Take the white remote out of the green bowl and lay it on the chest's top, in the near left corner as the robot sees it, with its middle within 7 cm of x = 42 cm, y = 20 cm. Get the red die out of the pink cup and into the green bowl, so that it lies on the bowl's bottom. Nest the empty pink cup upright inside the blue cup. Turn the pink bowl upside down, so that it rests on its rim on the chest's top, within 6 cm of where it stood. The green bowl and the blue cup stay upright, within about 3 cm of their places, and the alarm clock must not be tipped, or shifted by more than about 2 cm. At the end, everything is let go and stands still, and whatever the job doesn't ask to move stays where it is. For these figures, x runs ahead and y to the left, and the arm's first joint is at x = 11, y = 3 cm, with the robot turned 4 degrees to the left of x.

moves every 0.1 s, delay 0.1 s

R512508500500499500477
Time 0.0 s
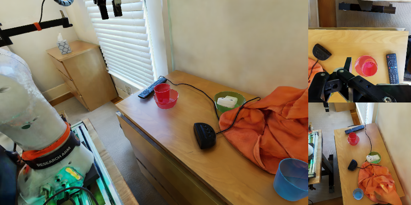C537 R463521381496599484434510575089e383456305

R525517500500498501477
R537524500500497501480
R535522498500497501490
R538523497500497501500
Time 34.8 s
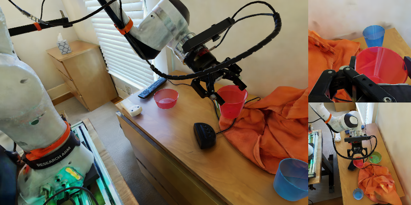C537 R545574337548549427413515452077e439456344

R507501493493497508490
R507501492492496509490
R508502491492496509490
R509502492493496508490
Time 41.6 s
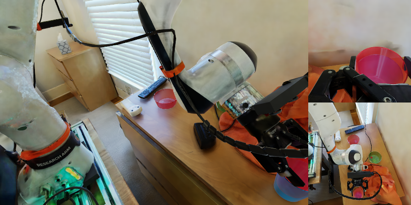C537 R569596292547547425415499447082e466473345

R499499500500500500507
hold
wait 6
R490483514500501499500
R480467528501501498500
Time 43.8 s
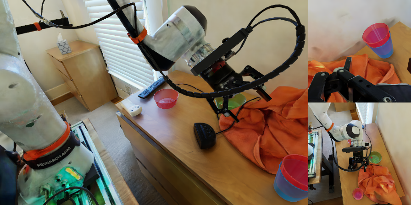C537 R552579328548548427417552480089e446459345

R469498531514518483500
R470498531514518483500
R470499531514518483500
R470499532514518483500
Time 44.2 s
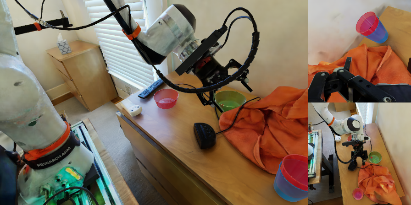C537 R546580339546550427428569502089e443459347

R471499532513518483500
R471498533513518483500
R473498534513518482500
R473498534513518482500
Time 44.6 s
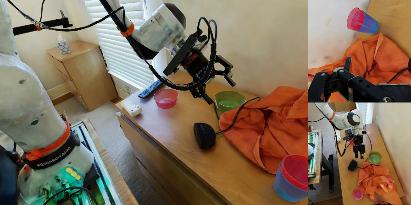C537 R540580350546552428445580523089e441459350

R474499534513518483500
R474499533513518483500
R474500533513518483500
R474501533513518483500
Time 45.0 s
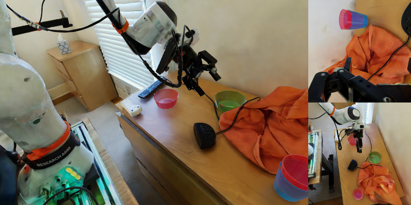C537 R534579361546554429466584542089e439459352

R474502534513518484500
R474503534512518484500
R475505534512518484500
R475508534511519484500
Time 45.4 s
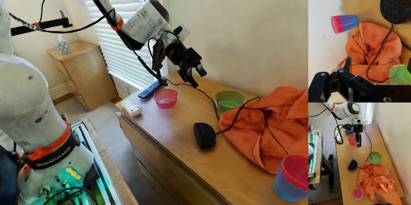C537 R528579372546556431490580559089e437459355

R475510535510519484500
R475513535509520484500
R475514536509520484500
R476517536509521484500
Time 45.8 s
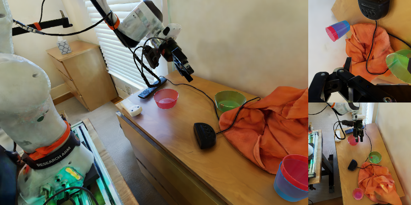C537 R522580383546556431516571569089e436462360

R476518536509521484500
R476520536508522485500
R475521536508522485500
R475522536507522485500
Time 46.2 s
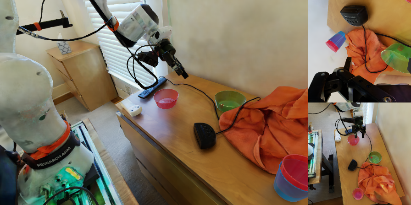C537 R517584393544557430541557572089e436466367

R475523536507522486500
R481519526504517491500
R482518524503516492500
R483517521503515493500
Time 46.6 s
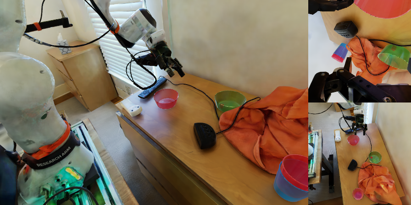C537 R512589403541557428560543568089e436472374

R482516521503515493500
R483513516502512496500
R483512514501511497500
R484510512501510497500
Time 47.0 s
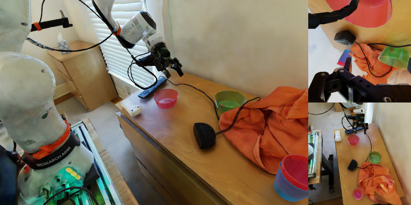C537 R510592408538557427570534563089e436476378

R484510511500509498500
R485509511500508499500
R485509510500508499500
R485509509500508499500
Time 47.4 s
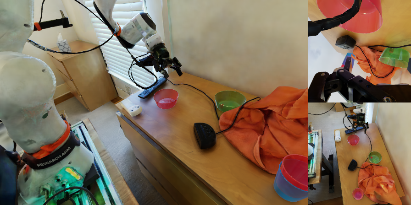C537 R509593411537557427575528560089e436479381

R485509508500508499500
R485509507499507500500
R486508505499505501500
R487507503498504502500
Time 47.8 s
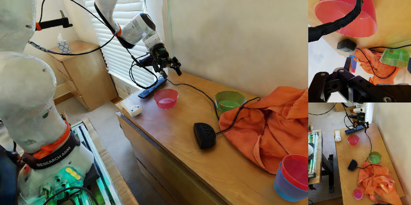C537 R508594413537557427578524558089e436480382

R488505501498504503500
R488505500498504504500
R489504500498504504500
R489504500497503504500
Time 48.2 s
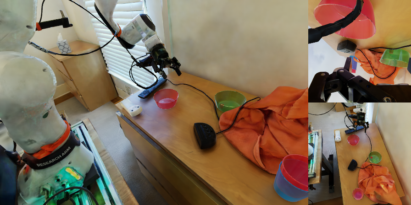C537 R507595413535558426579524557089e436481383

R492504501497502503500
R495503501498501502500
R498502501
hold
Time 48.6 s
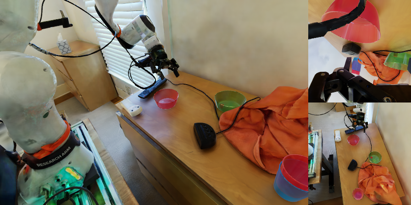C537 R505596414533557425580526554089e436482384

R502498499
R502498499
R501498499
hold
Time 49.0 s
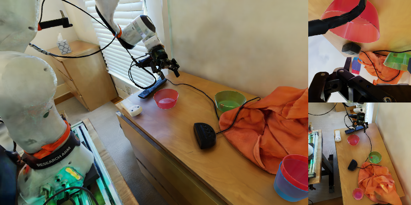C537 R505596414532557424580527554089e436483384

hold
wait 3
R501511492500500500460
R503520486500500500460
R505527482500500500460
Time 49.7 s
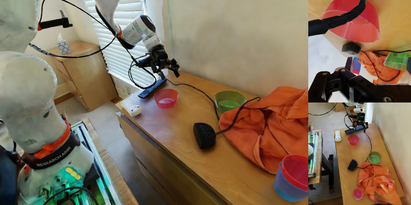C537 R505596413532556424580528554076e436483385

R506526486501499500460
R507525487502499500465
R507523490503499499474
R507521491503499499484
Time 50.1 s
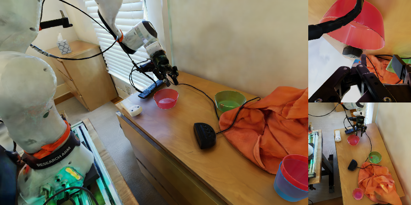C537 R506602408531556423579530554037e437485385

R507519492503499498494
R507517493502499498500
R507516493502499498500
R507516494502499498500
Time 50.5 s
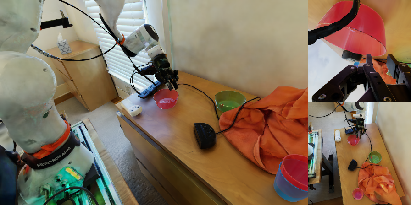C537 R506605406531556423579530553030e438485385

R508516494503499497500
R508515495503499497500
R507512496502499498500
R506510497502499498500
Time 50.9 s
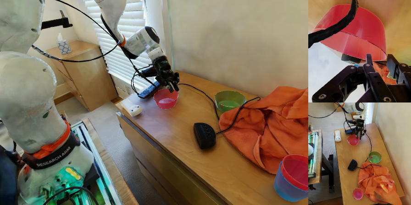C537 R507608405530556423579530553030e438486386

R506508499502498498500
R506508500502498498500
R506507500502498498500
R506507500502498498500
R505506499502498498500
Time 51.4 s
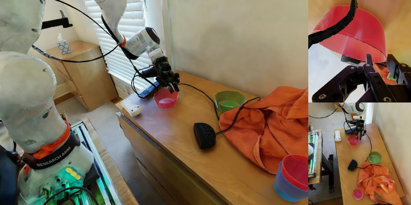C537 R507609405531557424579529553030e438486386

R504504498
R502502499
hold
hold
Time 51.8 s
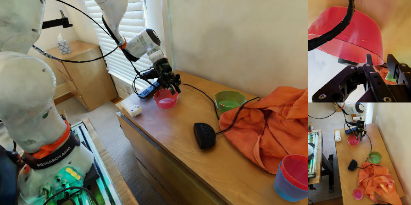C537 R509610404533557424579527555030e439486386

R498499501
R498499501
hold
hold
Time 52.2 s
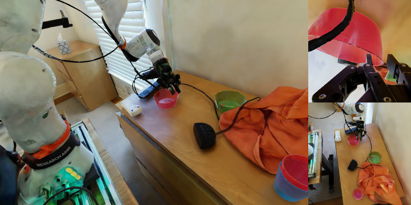C537 R508610405533557425579527555030e439486386

R500498500
R500498499
R500498500
R500498500
R499498500
hold
R499499500500500500470
R499499499500501500470
R499499499499501500473
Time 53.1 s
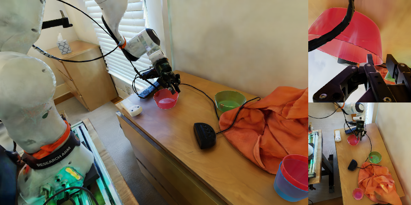C537 R508610405533557425579527555018e439486385

R499500498499501500483
R499500499499501500492
hold
hold
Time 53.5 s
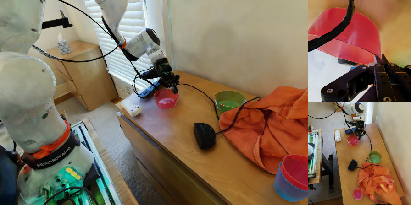C537 R508610405533557425579527555004e439486385

hold
hold
hold
hold
hold
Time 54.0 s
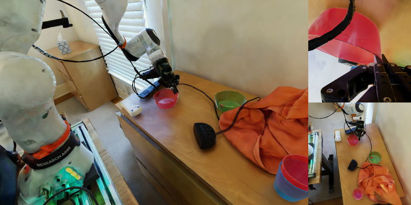C537 R508609404532557424579527554004e439486385

R496486497495494502497
R493472493491488505497
R490458491487482507497
R488449488485478508497
R490459490489483506497
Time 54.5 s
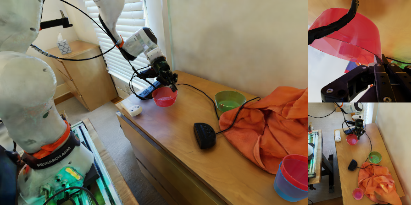C537 R506602403538550422572537559004e436483384

R493473491493488504497
R498485493497493503497
R502493493498495502497
R503495495498496502497
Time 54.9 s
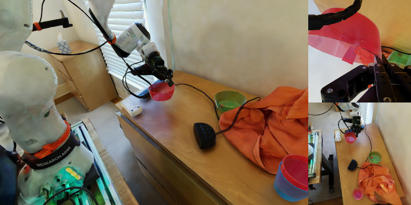C537 R504596402542548423567541562004e433478382

R503496496498496502497
R503496498499497502497
R502497499
R502498501
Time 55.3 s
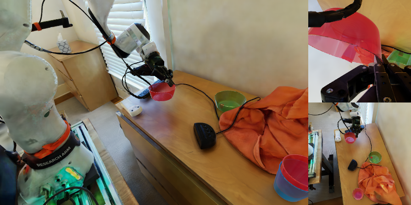C537 R504595401544547423564544563004e433477381

hold
R501502501
R501503501
R501503501
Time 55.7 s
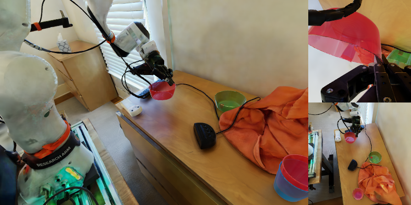C537 R504595401544547424564544564004e433477380

R501502501
hold
hold
hold
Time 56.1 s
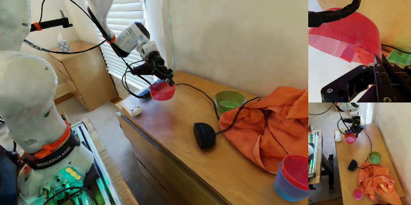C537 R505595401544548424563544564004e433477380

hold
R500501501493493511497
R500501501486485522497
R500501501478477536497
R499501500472471546497
R499501500469469551497
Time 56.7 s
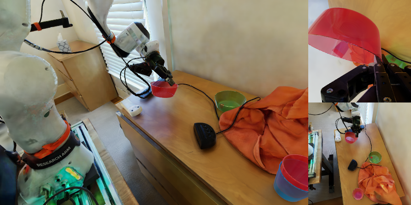C537 R505595401545547424533570563004e434477380

R499500499467468554497
R499499498467467554497
R499497498466467555497
R499495498466467555497
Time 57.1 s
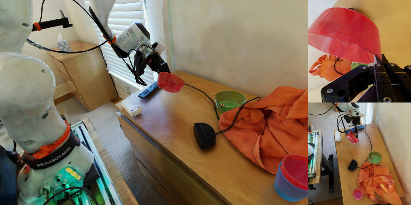C537 R505597401545548425467587536004e436477379

R498494498465467554497
R499493499465467554497
R499493499465467554497
R499493500466467554497
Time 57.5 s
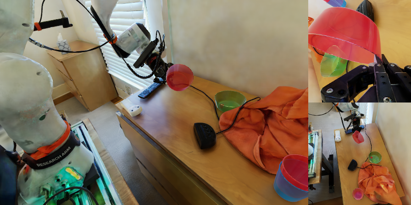C537 R505597401545548424418556487004e439477378

R500493500466467554497
R500493501469470549497
R500492501472473544497
R489494491476484532497
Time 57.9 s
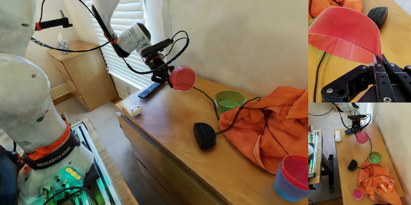C537 R505597401545548425414499448004e441477377

R479495481478493523497
R470498473479499516497
R465503471481502514497
R469505477486504510497
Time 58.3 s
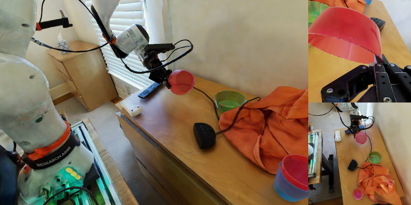C537 R499596395543540419423470444004e442477377

R472506480488504508497
R475505483489504507497
R476504484490504507497
R479503488492504505497
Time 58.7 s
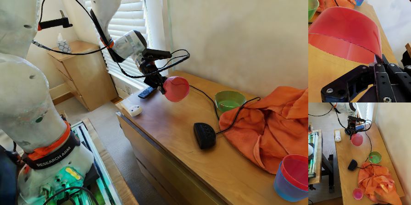C537 R494598389540535415426458448004e442479378

R482505492495504504497
R485507496496504503497
R487508497497504503497
R487509498497504503497
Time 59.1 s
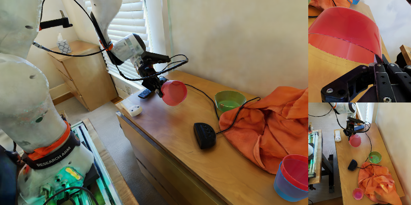C537 R492600387539533414427454449004e443480379

R488509498498504503497
R488510499498503503497
R489509500499503502497
R489507501499504502497
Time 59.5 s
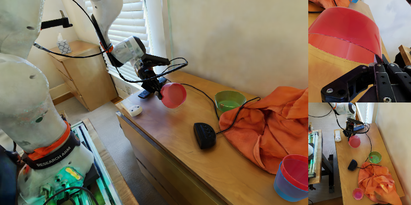C537 R491602386539532414428451450004e443481380

R491506502500504501497
R491504502500504501497
R492504503500504501497
R492503503500504501497
R492503503500504501497
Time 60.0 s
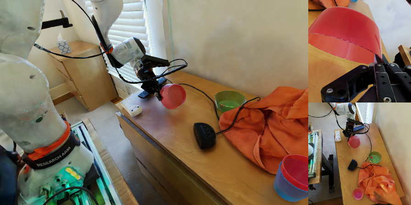C537 R490603386538532413429451450004e443482380

R493503503500503500497
R496502502
R498500501
hold
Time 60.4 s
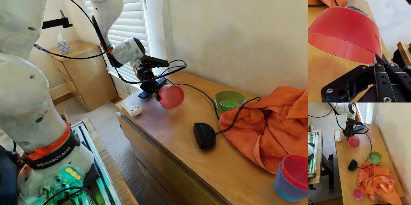C537 R488604387537533413428450451004e443483381

hold
hold
hold
hold
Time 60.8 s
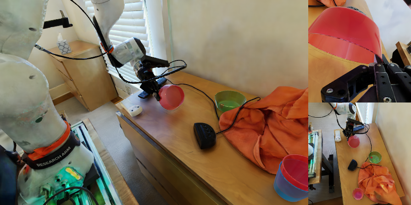C537 R488603387536532412427450452004e444483381

R499500499500500500514
R500500499500500500511
R500500499500500500510
hold
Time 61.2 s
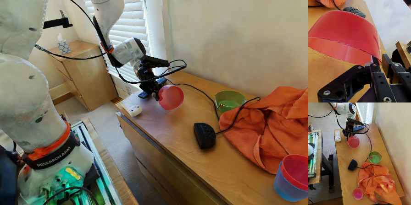C537 R488603387536532412427451452016e444483381

hold
hold
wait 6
R497502503503500498500
R494504507506500496500
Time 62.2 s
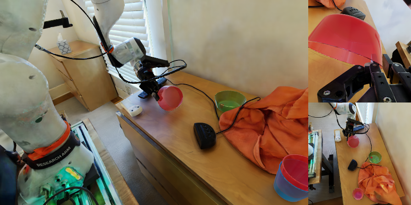C537 R488603387536532412427451452014e444483381

R491508510509500494500
R489511513512500493500
R488513514513500492500
R488513514514500492500
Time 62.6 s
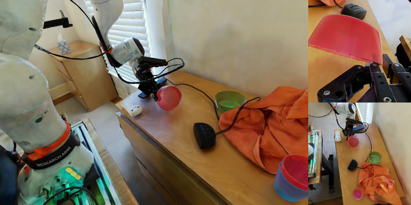C537 R486606390537536414423460450014e443483381

R489513513515500491500
R490513512515500491500
R492513509516500492500
R494513508516500492500
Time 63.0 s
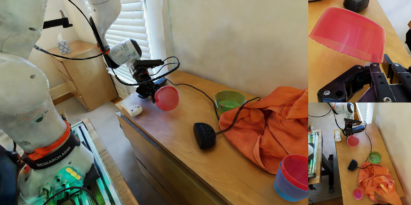C537 R483612393539544419419474447014e442483382

R497512506515500492500
R499511504515500492500
R498506507511498494500
R498501509507497496500
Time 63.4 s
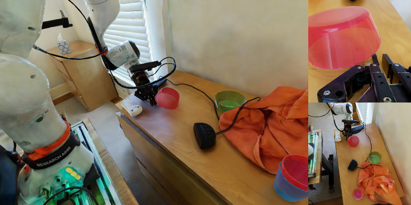C537 R480617395539551423415486449014e442482381

R496493513504496498500
R493488517503496498500
R490476520503496499500
R487465522502497499500
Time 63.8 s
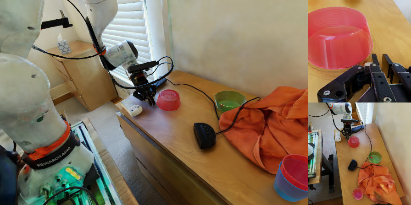C537 R478616398541552425416489447014e440481381

R490468516
R495475511
R499484505
R501491501
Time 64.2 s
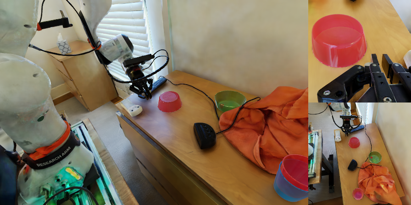C537 R476610402542553426416491446014e438478380

R501493500
R500494500
R500494501
R500494501
